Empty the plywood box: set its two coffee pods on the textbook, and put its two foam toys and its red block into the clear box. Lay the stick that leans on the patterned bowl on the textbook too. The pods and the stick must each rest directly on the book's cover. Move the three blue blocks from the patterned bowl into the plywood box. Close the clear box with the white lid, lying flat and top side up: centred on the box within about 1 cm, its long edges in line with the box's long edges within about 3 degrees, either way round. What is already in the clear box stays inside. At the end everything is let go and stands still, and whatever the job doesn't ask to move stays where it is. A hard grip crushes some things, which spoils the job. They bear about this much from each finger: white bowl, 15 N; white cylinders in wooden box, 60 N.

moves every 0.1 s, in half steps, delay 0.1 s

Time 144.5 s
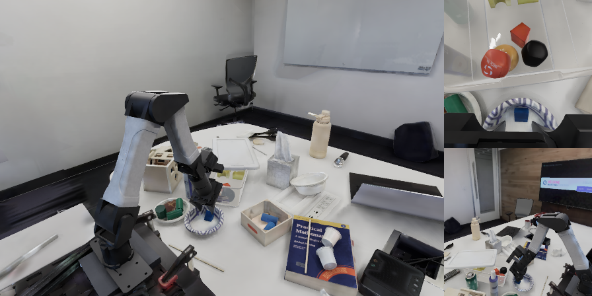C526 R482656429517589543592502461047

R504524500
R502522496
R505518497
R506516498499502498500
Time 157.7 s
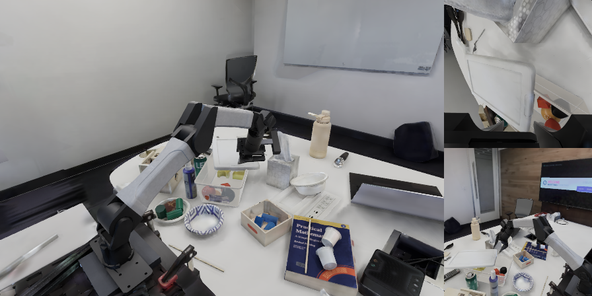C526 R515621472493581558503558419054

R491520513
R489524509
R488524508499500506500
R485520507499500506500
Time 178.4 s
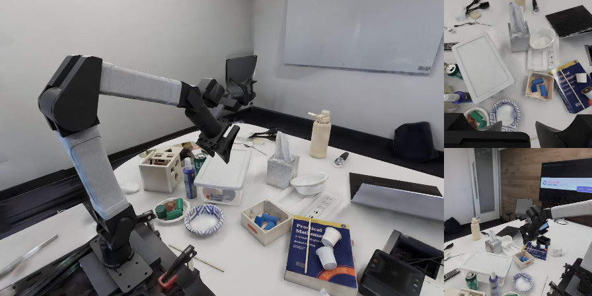C526 R497592416542580543571500429061

hold
R498504501
hold
hold
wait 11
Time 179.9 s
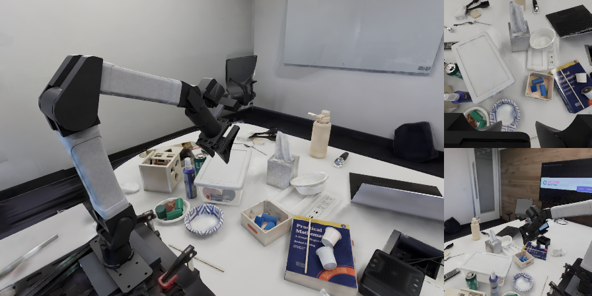C526 R497592416542580543571500430061

done
